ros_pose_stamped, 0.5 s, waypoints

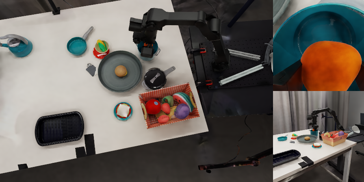R 410 -102 78, 3 -1 -100, -24 -97 0, 47. Camera 505 374 954, -1 -26 -97, -100 7 0
pose: {position: {x: 0.4100, y: -0.1024, z: 0.0778}, orientation: {x: 0.992, y: -0.122, z: 0.015, w: 0.001}}
gripper: {position: 0.0467}

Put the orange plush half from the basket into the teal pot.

pose: {position: {x: 0.4160, y: -0.1028, z: 0.0498}, orientation: {x: 0.993, y: -0.122, z: -0.001, w: 0.001}}
gripper: {position: 0.0400}
